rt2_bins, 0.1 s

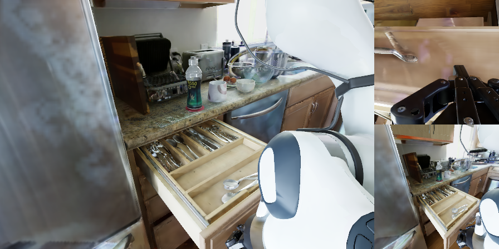R 253 367 -97, 46 -38 -81, 39 90 -20, 0. Camera 152 650 340, 61 -65 -46, -74 -67 -4

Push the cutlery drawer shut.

0 145 124 128 126 124 129 253
